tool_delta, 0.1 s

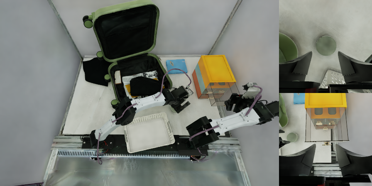R 496 709 339, 2 52 85, 100 -4 -1, 61. L 227 888 407, 48 82 30, 53 0 -85, 83. Camera 956, -3 87 49, 100 3 0

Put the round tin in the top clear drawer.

R489466493506489504501 L508482460503500495501
